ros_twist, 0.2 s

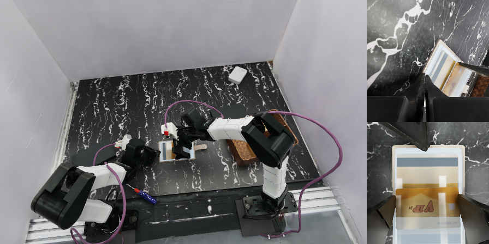R 272 39 30, -1 76 -65, 100 1 0, 85. L 270 123 18, 69 -30 -66, 46 -53 71, 0. Camera -143 26 891, 54 -4 -84, -10 -99 -2

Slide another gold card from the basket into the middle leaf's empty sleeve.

right_twist: {linear: {x: 0.000, y: 0.000, z: 0.000}, angular: {x: 0.00, y: 0.00, z: 0.00}}
right_gripper: {position: 0.081}
left_twist: {linear: {x: 0.000, y: 0.000, z: 0.000}, angular: {x: 0.00, y: 0.00, z: 0.00}}
left_gripper: {position: 0.000}
